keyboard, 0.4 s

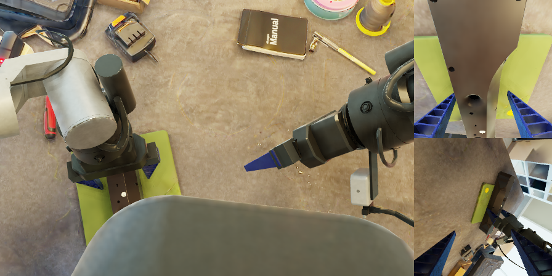R 90 725 188, -66 73 -17, -60 -64 -48, 92. L -146 872 188, 7 99 -13, 97 -4 23, 82. Camera 902, 0 96 29, 100 0 0

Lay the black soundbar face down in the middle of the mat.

L> a2 r38 w5
